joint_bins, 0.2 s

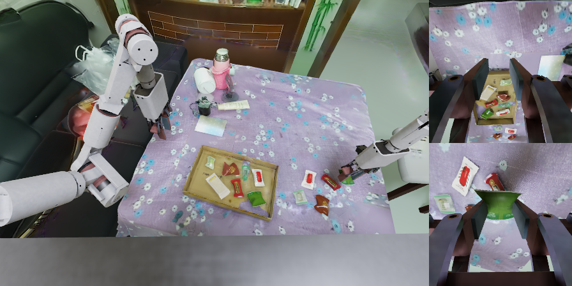R joints 122 -45 -100 -110 60 126 19, 384 -451 96, 1 2 -100, 14 -99 -2, 36. L joints -125 -103 132 -109 -24 141 -134, 498 145 198, 1 -1 -100, 95 -30 1, 30. Torso joints 502. Base. Head 0 57. Camera 117 1 716, 54 -2 -84, -1 -100 1

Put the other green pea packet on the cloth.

92 140 128 121 123 95 125 111 128 128 128 128 128 128 128 99 128 128 128 128 128 128
